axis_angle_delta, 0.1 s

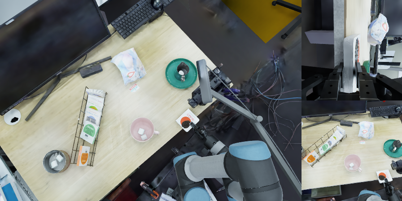R 219 -282 12, 97 -7 -24, 24 -2 97, 17. Camera 284 3 1372, 14 -17 -98, -74 -67 1

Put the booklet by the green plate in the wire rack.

position: 0.0 0.0 0.2; rotation: -0.27 0.59 0.76 0.1; gripper: 0.0
